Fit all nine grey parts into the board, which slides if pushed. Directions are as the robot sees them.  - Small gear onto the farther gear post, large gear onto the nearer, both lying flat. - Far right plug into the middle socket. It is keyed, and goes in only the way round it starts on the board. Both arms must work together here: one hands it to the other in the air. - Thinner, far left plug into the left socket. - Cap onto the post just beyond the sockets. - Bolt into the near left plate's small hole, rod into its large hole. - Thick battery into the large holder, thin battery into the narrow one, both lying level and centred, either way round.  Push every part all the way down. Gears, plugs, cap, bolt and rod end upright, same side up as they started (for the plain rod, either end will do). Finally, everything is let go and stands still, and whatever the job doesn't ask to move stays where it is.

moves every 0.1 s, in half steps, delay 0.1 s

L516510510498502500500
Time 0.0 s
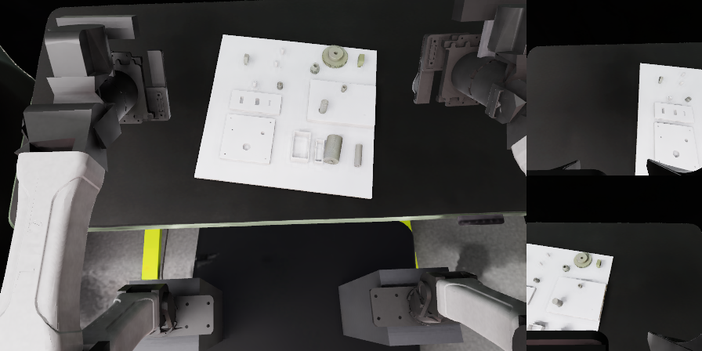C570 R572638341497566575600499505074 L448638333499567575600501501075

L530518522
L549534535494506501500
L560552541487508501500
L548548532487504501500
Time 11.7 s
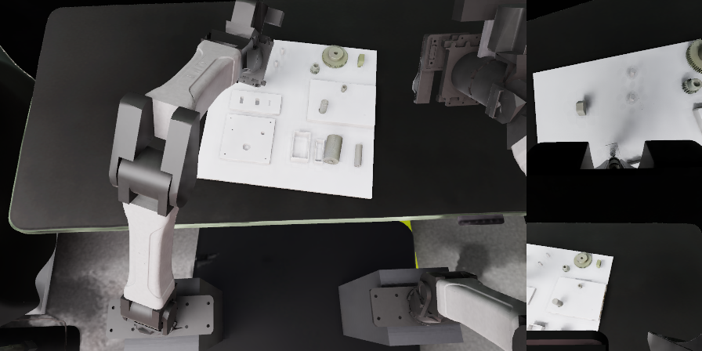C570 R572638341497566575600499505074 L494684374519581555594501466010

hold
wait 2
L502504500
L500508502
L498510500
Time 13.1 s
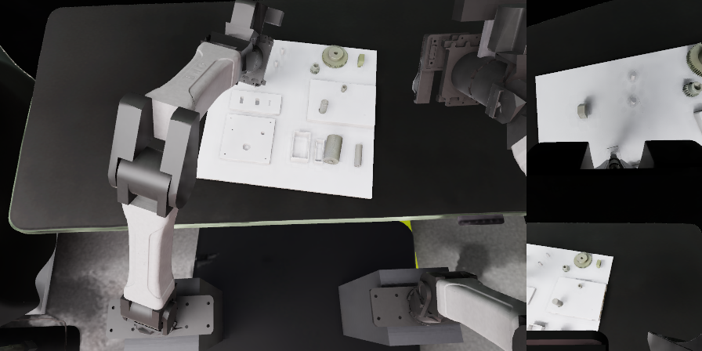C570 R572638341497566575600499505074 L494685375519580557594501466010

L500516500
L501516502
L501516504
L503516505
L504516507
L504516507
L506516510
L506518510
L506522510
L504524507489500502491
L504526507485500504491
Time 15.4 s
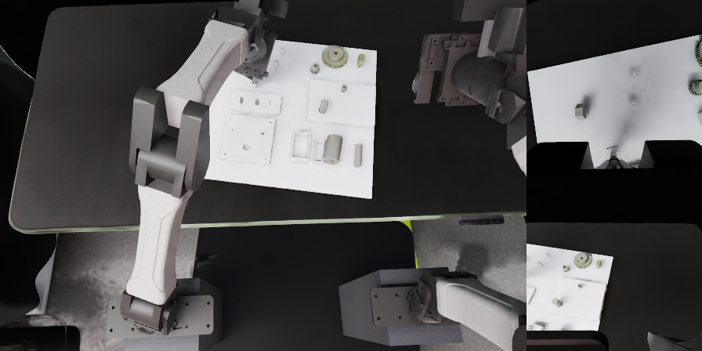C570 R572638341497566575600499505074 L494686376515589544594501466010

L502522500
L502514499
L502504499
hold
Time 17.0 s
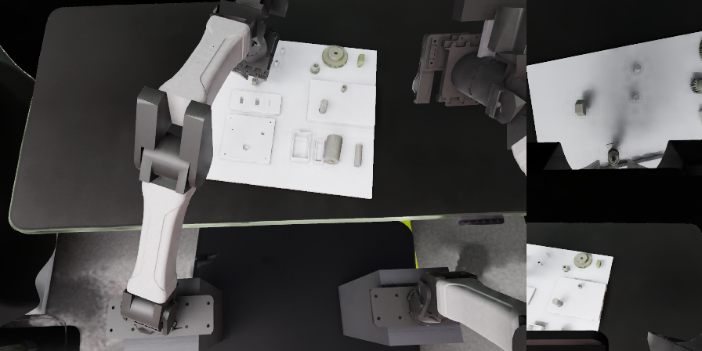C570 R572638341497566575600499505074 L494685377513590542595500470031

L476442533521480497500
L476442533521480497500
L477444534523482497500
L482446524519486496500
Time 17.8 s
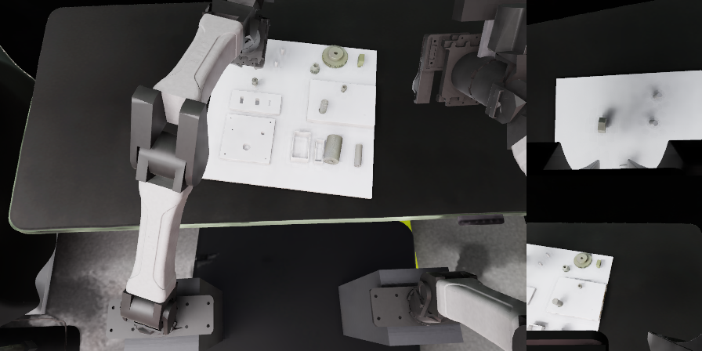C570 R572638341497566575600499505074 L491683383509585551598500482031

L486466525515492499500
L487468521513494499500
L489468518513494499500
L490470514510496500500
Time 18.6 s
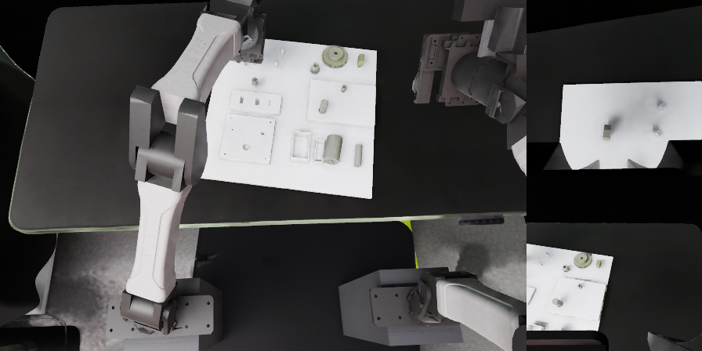C570 R572638341497566575600499505074 L490682386508584554599500485031

L494474507508498500500
L497476503
L498478500
L499488496
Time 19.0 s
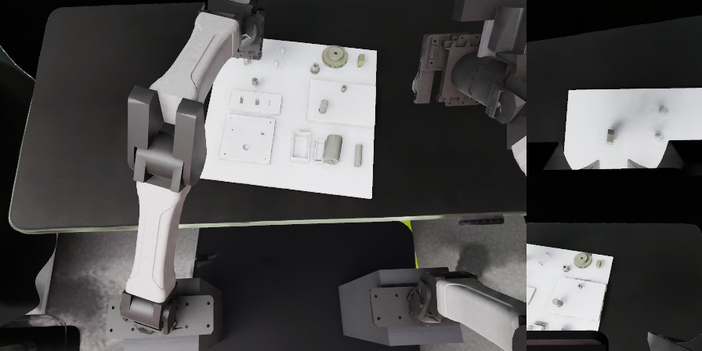C570 R572638341497566575600499505074 L489679387507581558599501486031

L499502494
L499512494
L499514494
L501510496
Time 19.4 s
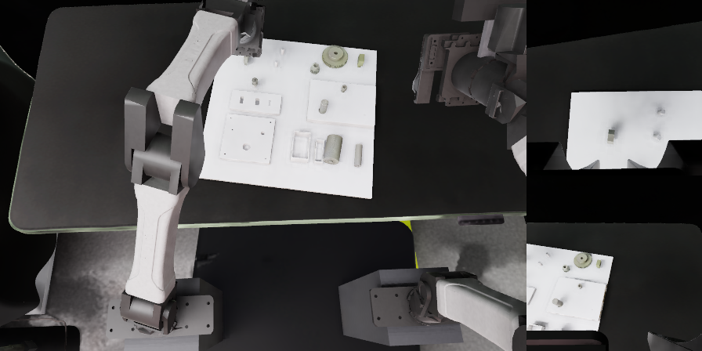C570 R572638341497566575600499505074 L489678387507581558599501486031

L500508498
L500508498
L500506498
L500506498
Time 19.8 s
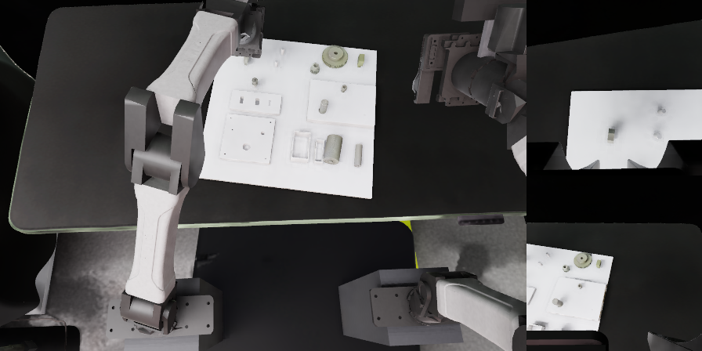C570 R572638341497566575600499505074 L489678387507581558599501486031

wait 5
L501518513498506500500
L501532523498510501500
L502536525498512500500
L502544527498514501500
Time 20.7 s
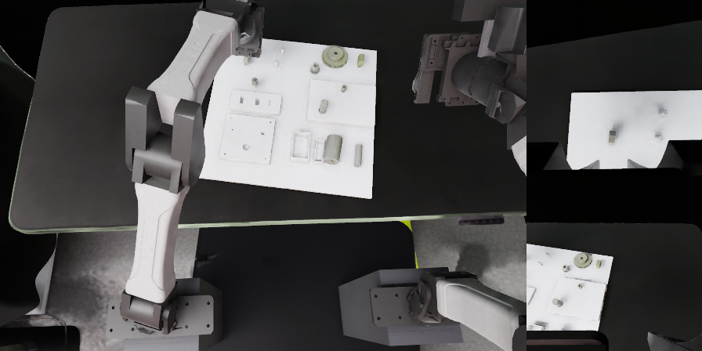C570 R572638341497566575600499505074 L488680388507581558599502485031

L504542526498516500500
L508536527500516498500
L508528525500516498500
L507522522500512498500
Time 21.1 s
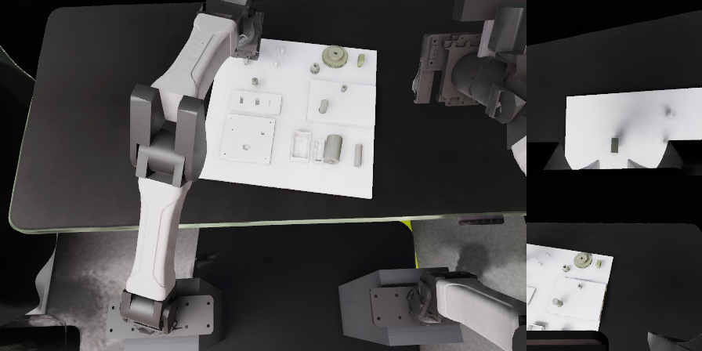C570 R572638341497566575600499505074 L488684390510582556598502480031

L507522520500510498500
L506526518499510498500
L505530520498510500500
L504530517498508500500
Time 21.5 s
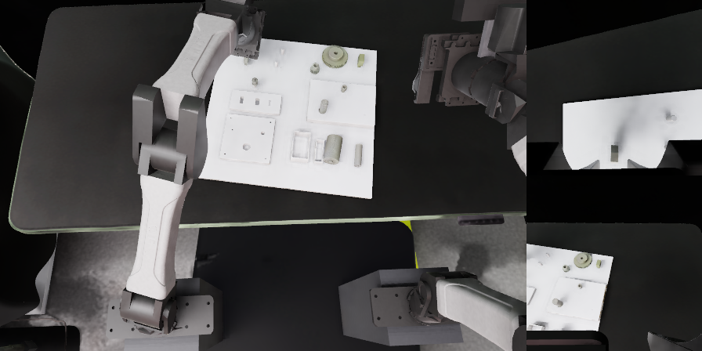C570 R572638341497566575600499505074 L489686393512581557597502477031

L503526511498506500500
L504522507498506500500
L504518507
L504518507
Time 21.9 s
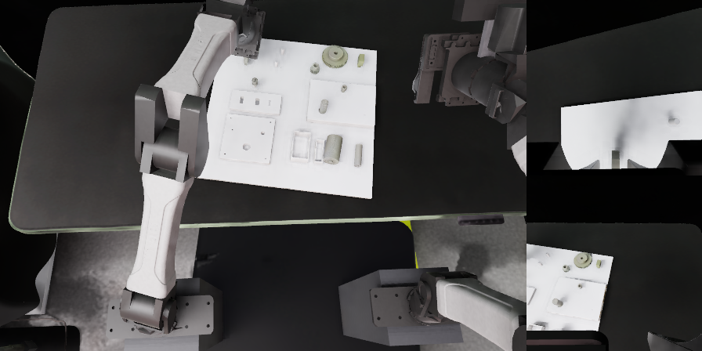C570 R572638341497566575600499505074 L488687393512581557597502476031

L504518507
L504518507
L503516505
L501510502
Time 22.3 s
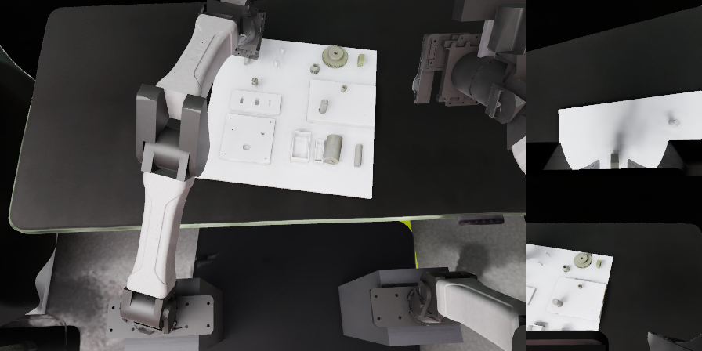C570 R572638341497566575600499505074 L489689394513582556597502474031

hold
hold
hold
hold
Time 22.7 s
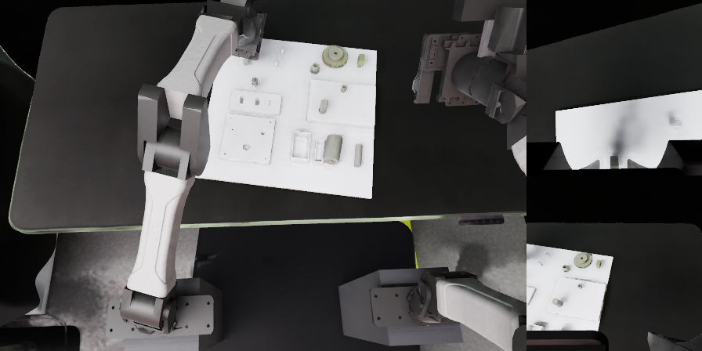C570 R572638341497566575600499505074 L489689394514582556597501474031

hold
hold
L499502498500500500469
L500500500500500500469
L499502498498500500484
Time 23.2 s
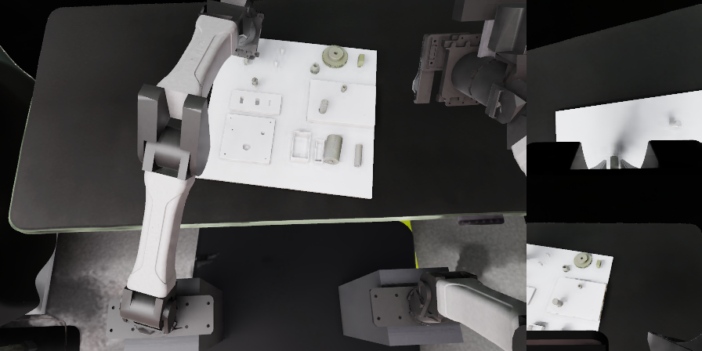C570 R572638341497566575600499505074 L489689394514582556596501474007

L500500498500500500494
L500500500500500500494
L500502498500500500494
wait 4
L500476498
L499452496
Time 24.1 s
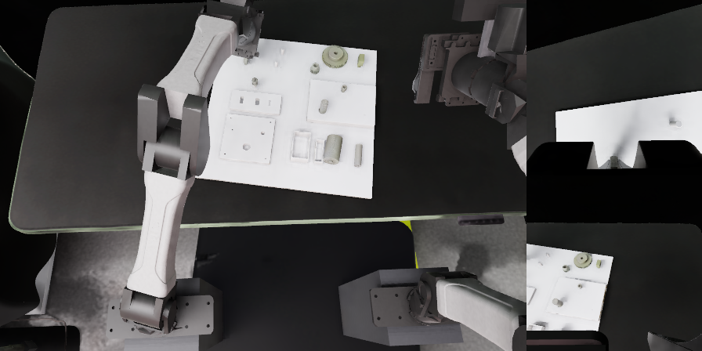C570 R572638341497566575600499505074 L489689394514582556596501474007

L500414490503498497494
L503378497510496492494
L501384486513494489494
L504382484520494486494
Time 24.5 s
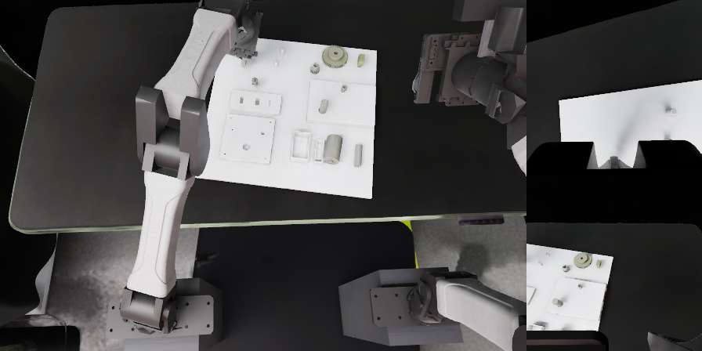C570 R572638341497566575600499505074 L488684390513585552597501474007

L502398476520492486494
L499430463513492487494
L498456458509492488494
L497468452505492487494
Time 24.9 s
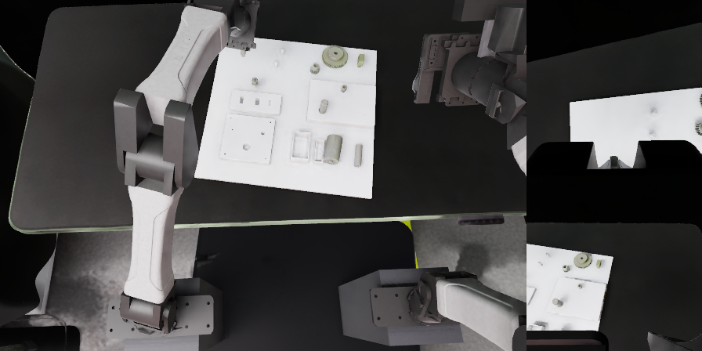C570 R572638341497566575600499505074 L488673386517579559597497477007

L496468450508492485494
L496462448510492484494
L495468443510490484494
L496478441511490482494
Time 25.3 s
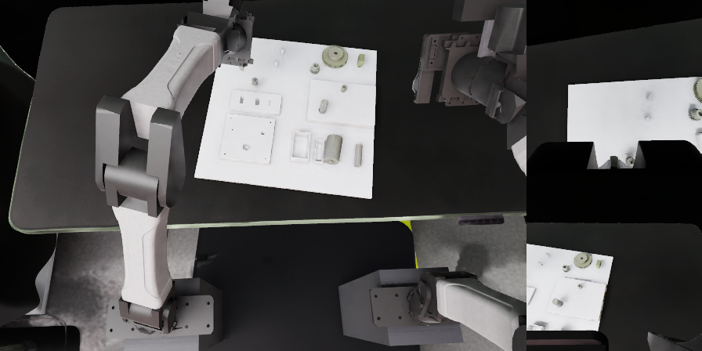C570 R572638341497566575600499505074 L487674378519576562598493479007

L496502450508490485494
L497516460505492487494
L498520473505494489494
L499516477504494491494
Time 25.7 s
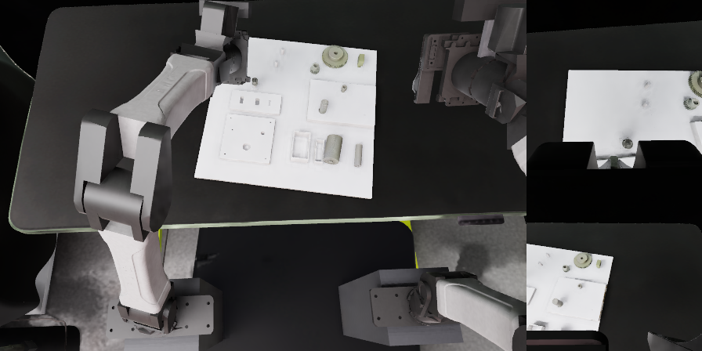C570 R572638341497566575600499505074 L486680371521573565598488482007

L499498485504496493494
L499488494506496493494
L502482500508496494494
L500484500508496494494
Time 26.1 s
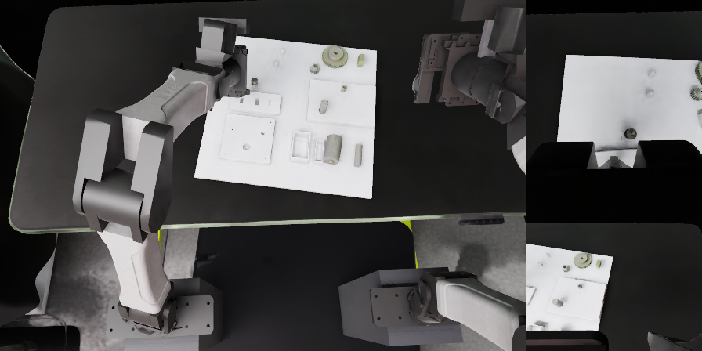C570 R572638341497566575600499505074 L486684369522573565598486483007

L500488498505496495494
L500488500505498495494
L500490500505498495494
L500490500503498495494
